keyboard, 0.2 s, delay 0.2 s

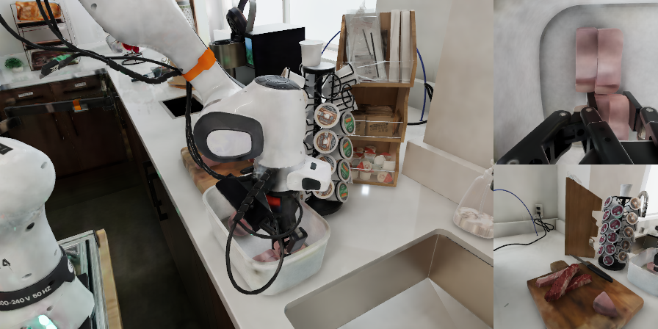R 32 485 488, -1 100 -1, -47 0 88, 32. Camera 512, -4 50 87, 100 8 0

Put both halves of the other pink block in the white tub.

> r1 z11
